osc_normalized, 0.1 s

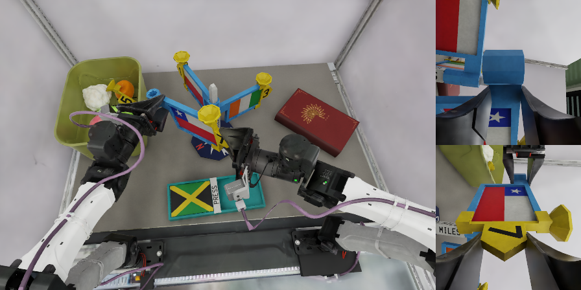R 239 -1 303, 42 89 -19, 13 15 98, 54. L 364 161 304, 92 -39 -6, 13 15 98, 38. Camera -33 32 816, 45 -3 -89, -7 -100 -1

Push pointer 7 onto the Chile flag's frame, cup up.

[-0.006, -0.005, -0.002, 0.000, 0.000, 0.000, 0.71, -0.013, -0.027, 0.011, -0.002, -0.005, -0.033, 1.00]
